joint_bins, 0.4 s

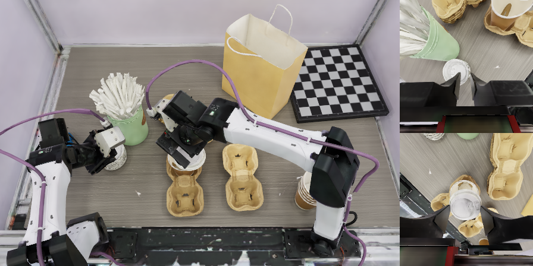R joints 59 106 94 -49 2 3, 224 62 147, 27 39 -88, 82 -57 0, 77. L joints 17 54 37 -45 43 70, 226 279 118, 51 -55 -66, -83 -52 -21, 26. Camera -176 23 951, 49 0 -87, 0 -100 -1

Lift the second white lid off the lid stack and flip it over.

128 127 127 129 128 127 221 129 128 118 139 128 133 77
